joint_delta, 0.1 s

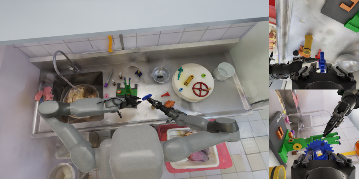R joints 29 8 -125 110 -33 6 58, 372 -169 189, 63 78 2, 9 -10 99, 34. L joints -37 -50 82 -125 84 -26 15, 362 -105 220, 21 -67 -71, 94 35 -5, 25. Camera 75 -44 1285, 34 -2 -94, -10 -100 -2

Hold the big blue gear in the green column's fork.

R500500500500500500500466 L500500500502500500502499
